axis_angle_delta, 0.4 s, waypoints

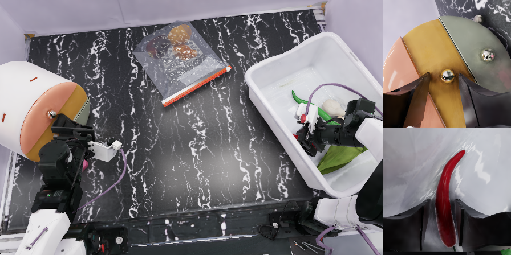R 248 -334 23, 35 62 -70, 87 -50 0, 41. L 311 343 142, 91 7 -41, -41 25 -88, 51. Camera 17 10 825, 35 -2 -94, -9 -100 -1

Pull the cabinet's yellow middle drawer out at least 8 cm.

right position: -0.2 0.0 -0.2; rotation: -0.85 0.52 0.10 0.6; gripper: 4.1
left position: -0.1 0.0 -0.2; rotation: 0.22 0.96 0.19 0.7; gripper: 5.1
